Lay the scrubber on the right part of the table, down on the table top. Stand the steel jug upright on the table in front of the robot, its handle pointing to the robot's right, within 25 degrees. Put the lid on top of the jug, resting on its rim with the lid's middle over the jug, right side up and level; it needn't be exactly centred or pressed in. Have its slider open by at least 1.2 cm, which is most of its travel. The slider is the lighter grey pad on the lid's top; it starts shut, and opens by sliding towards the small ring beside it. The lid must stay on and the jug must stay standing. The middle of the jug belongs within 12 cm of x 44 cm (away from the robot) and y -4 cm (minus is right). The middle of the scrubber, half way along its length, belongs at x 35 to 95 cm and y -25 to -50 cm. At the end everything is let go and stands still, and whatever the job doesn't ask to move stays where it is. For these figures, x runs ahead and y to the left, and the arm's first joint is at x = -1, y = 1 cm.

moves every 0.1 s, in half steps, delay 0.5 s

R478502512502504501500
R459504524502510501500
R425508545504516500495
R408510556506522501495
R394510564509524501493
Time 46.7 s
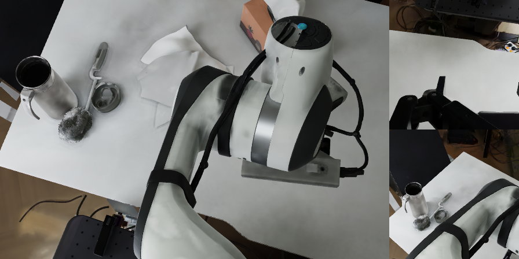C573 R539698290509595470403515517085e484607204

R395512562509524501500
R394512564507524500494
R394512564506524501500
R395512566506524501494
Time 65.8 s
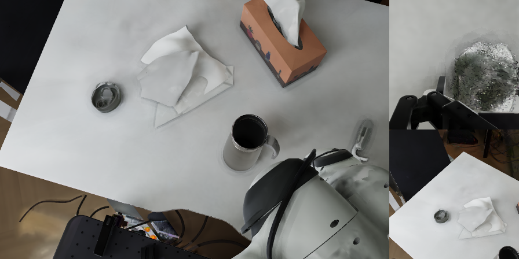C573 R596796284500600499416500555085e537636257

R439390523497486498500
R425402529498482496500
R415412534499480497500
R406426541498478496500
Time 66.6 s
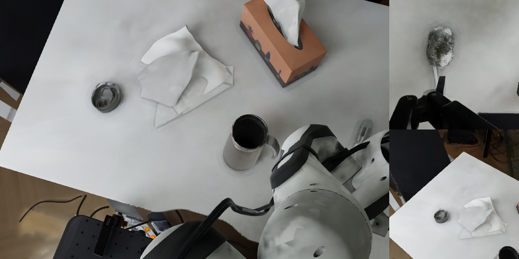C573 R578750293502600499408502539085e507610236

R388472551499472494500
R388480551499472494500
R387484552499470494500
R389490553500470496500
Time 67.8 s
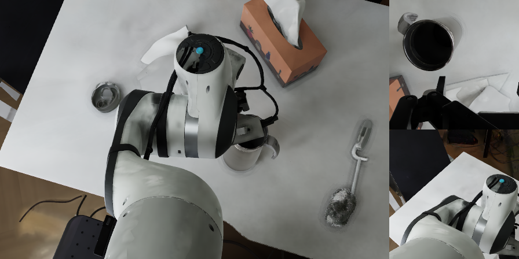C573 R510730324510600502403510477085e487606221

R392530560503472495495
R395542559502474497500
R399550557502474497500
R402564555502474497500
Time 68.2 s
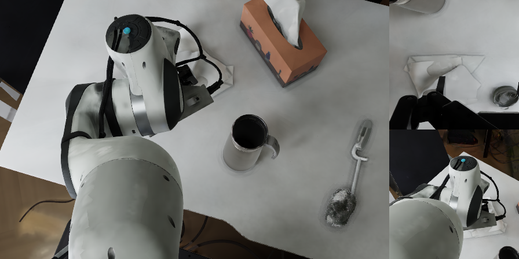C573 R486732336511599505411512456085e486607231

R409572552505476496500
R422590546504480498500
R434602541504482498500
R456614534504488498500
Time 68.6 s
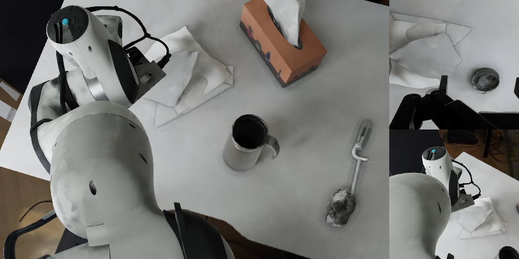C573 R459740349512599510425515436080e483612248

R467620527504492498500
R484618514
R495612511
R502584508
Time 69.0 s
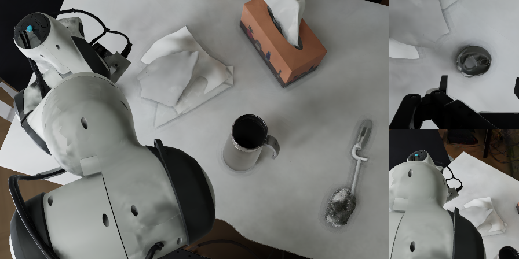C573 R441757358511599513438517424080e478624266

R499558506
R499520506
R500502504
R501496503
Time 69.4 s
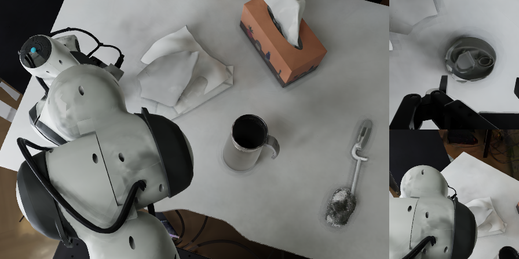C573 R435783361512598514442518421080e473638280

hold
hold
hold
R507512500
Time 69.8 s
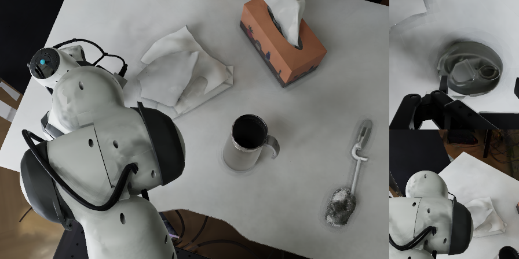C573 R434793361512598515442519421080e470646284

R512524500500498500500
R509534501
R501534503
R498524503
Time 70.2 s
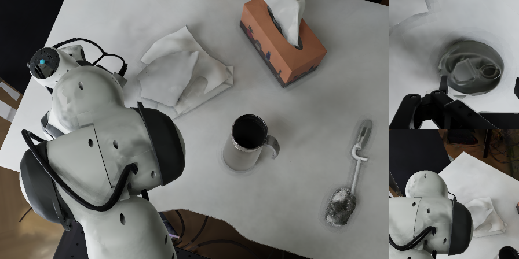C573 R435793362512598515442519421080e470646284

R498520503
R498508503500500500490
R498500503500500500490
R496492500500500500483
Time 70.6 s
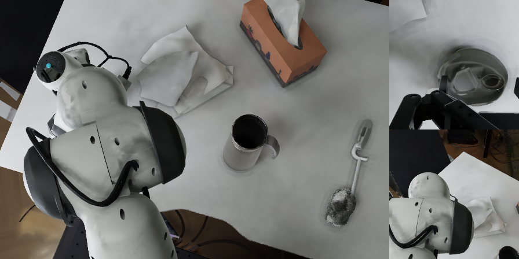C573 R437797361512598515443519420080e470649286

R495496490499500502491
R493494489499500502460
R494498487500500500460
R495500492500500500460
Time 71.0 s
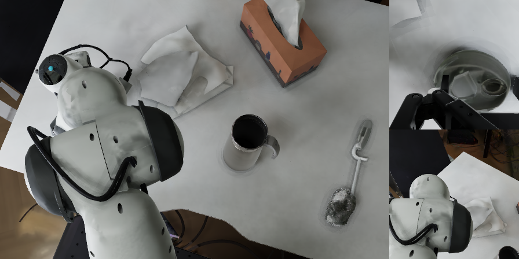C573 R436800362512598515443519420074e470651287

R498504496498500499460
R500502500500500500460
R500502500500500500460
hold
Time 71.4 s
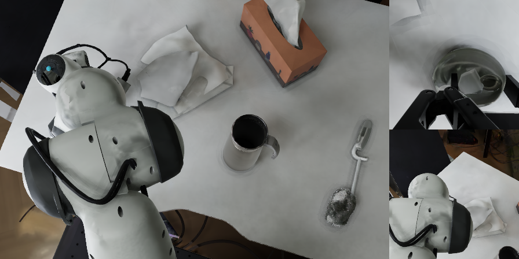C573 R435798360511598515443519420055e470649286

hold
R500476500
R500450500
R504404498
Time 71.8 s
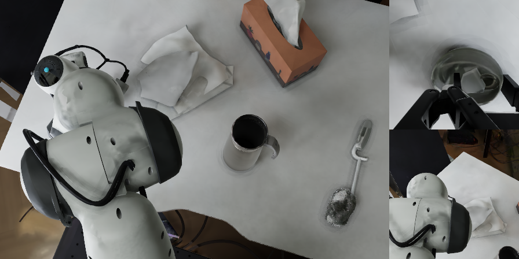C573 R435798360511598515443519420052e469648285

R508382495
R512370491
R515372488497502501490
R518372486
R523372486497502501490
R533374481497504501490
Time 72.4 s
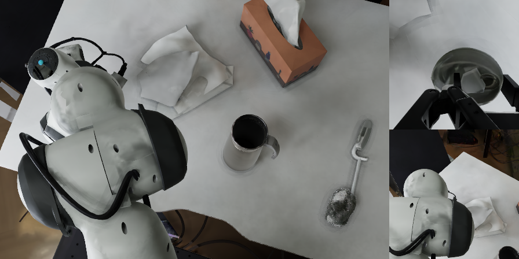C573 R435785360511598516443520420052e472641280

R540378478498506499490
R555386473498506499490
R562392468497506501490
R583410462499508502490
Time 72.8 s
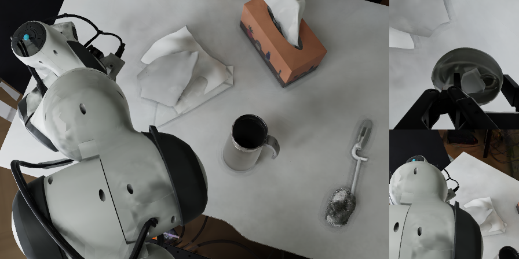C573 R438758359511598516442520421052e478625267

R595422458499510502490
R606452451500512500490
R611468451499514502490
R616490450500514500490
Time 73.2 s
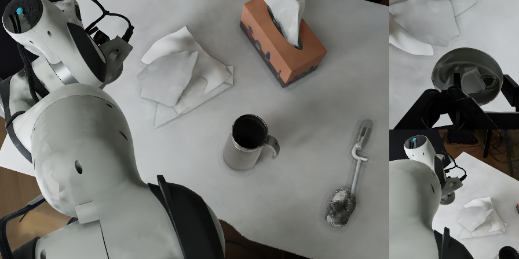C573 R448733355513598515438520424052e481613249

R616498450500512500490
R616504450500512500490
R616504450501514503490
R617506453502512501490
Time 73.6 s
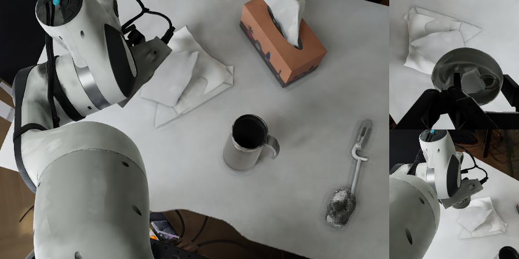C573 R466719348514598514432519429052e483607233

R617510453502510501490
R606526455500508500490
R601536459500506500490
R571538473
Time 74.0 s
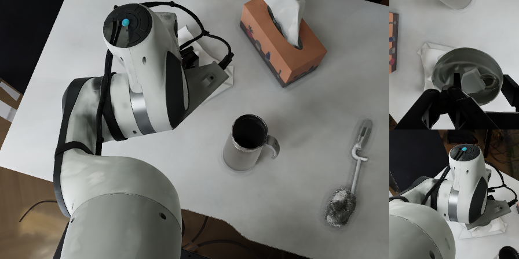C573 R495718337515598511424519438052e484606221

R547532485
R517514496
R504502498
R497496501
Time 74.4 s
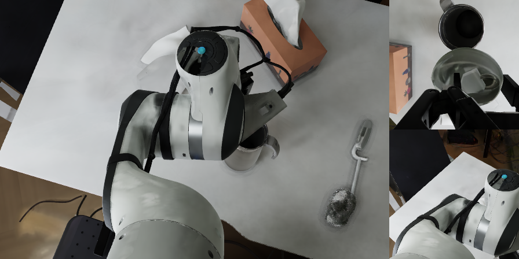C573 R519722327515598510419518444052e486606216

hold
hold
hold
R504514490
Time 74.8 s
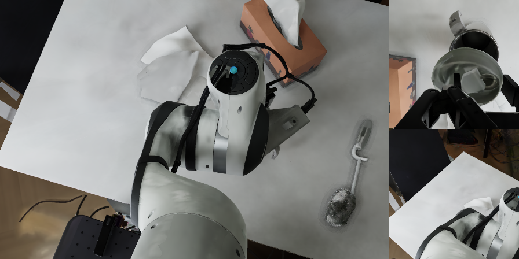C573 R527728324515598510419518445052e488605219

R507528481
R509546482
R506552490
R504542498
R503530502
R503516502
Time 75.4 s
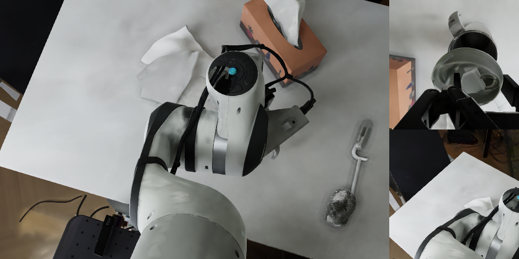C573 R527729322515598510419518445052e488606219

R502516501
R502510501501500498515
R502504504501500498515
R501502503500500500515
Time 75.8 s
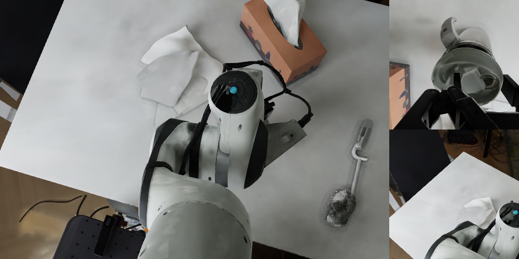C573 R528738320515598510419518444052e490606223

R502502501500500500508
hold
hold
R501478503
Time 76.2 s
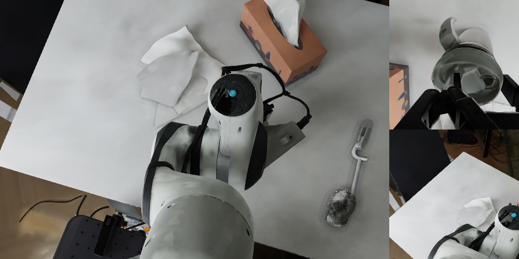C573 R528740320516598510419519444052e490606225

R501456503
R499422497500500500510
R496410495499500502510
R496426495499500502511
R497448498
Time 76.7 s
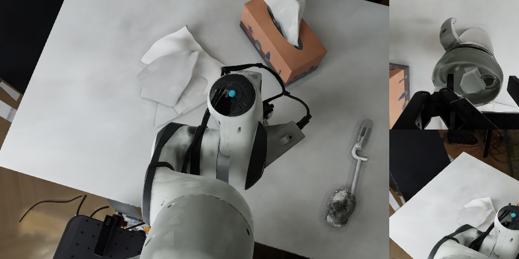C573 R528740320516598510419519444067e490606224

R498482499
R498494499
hold
hold
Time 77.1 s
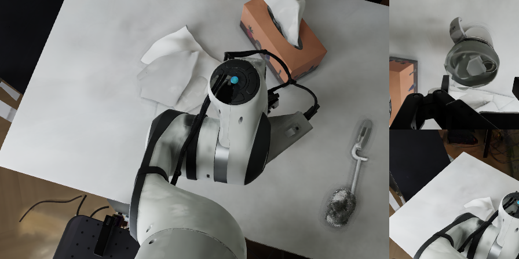C573 R529725320517598511419520444077e487606215

hold
hold
hold
hold
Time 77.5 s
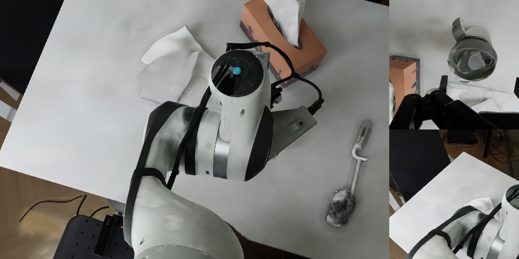C573 R528720320516598510419519444080e486606211

hold
hold
hold
hold
hold
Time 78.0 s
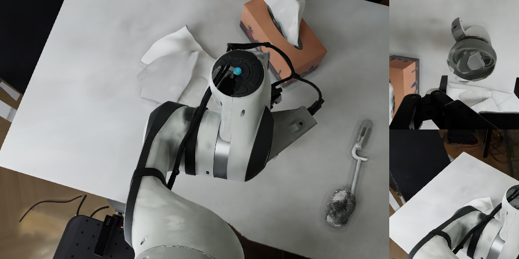C573 R528720320516598510419519444080e486606211

hold
hold
hold
hold
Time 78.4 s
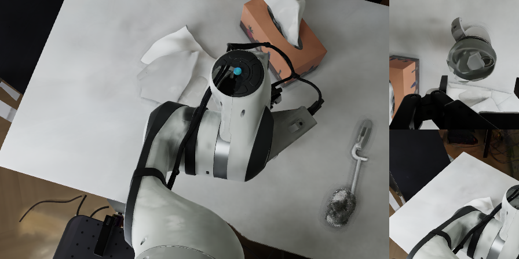C573 R528720320516598510419519444080e486606211

done
